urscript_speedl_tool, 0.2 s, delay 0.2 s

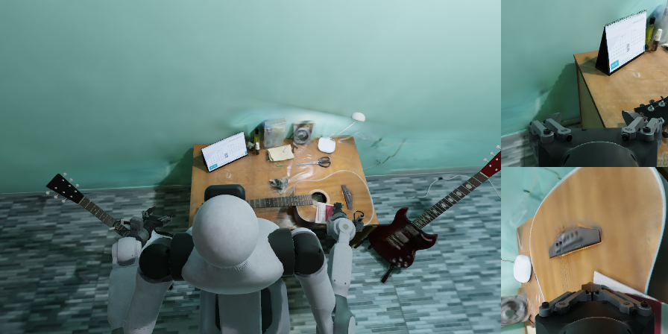R 416 1284 548, 18 72 67, -9 69 -72, 0. L -401 1177 481, 18 59 79, 98 -1 -21, 90. Camera 1383, 0 86 51, 100 1 0

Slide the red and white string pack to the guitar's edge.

speedl(in_tool([-0.006, 0.013, -0.013, 0.00, 0.00, 0.00]), a=5) # right
rq_move(255) # right
speedl(in_tool([0.000, 0.000, 0.000, 0.00, 0.00, 0.00]), a=5) # left
rq_move(0) # left
